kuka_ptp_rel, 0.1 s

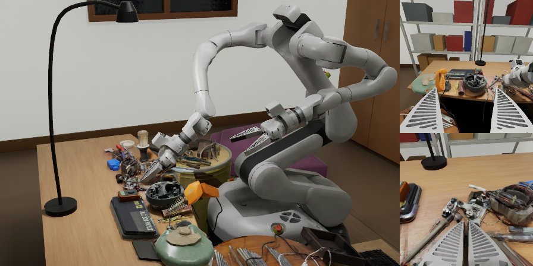R joints 37 1 -144 -82 155 36 -46, 649 -25 17, 70 -10 -71, -15 -99 -1, 7. L joints 128 -3 -8 -164 -6 18 -6, 337 250 232, 93 -2 -37, -1 -100 2, 119. Camera 1014 1693 864, -32 -88 -34, -94 34 0

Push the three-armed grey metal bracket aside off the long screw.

R: PTP_REL {A1 -0.02, A2 -0.03, A3 0.01, A4 0.21, A5 0.01, A6 -0.22, A7 0.10}
R: GRIP(6.7)
